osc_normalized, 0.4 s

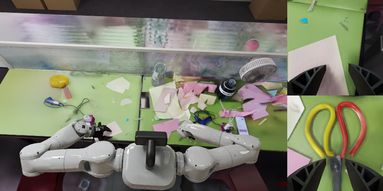R 281 -278 13, 23 -24 -94, -72 -69 0, 34. L 241 273 23, 18 -63 -75, -96 -27 -1, 49. Camera -131 25 1212, 51 2 -86, 5 -100 1

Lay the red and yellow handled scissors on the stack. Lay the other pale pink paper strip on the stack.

[0.000, 0.003, -0.031, 0.000, 0.000, 0.000, 0.30, 0.000, -0.005, -0.025, 0.000, 0.000, 0.000, -0.01]
